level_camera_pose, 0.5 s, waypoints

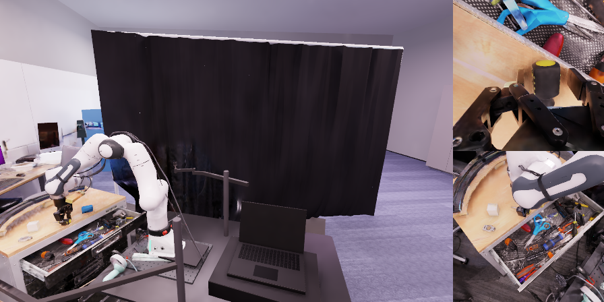R -981 738 1187, 3 100 0, 10 0 -99, 53. Camera 755, 0 24 97, 100 0 0
R255684547503600500510500401053

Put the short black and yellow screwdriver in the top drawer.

R254685547501600500513500401013
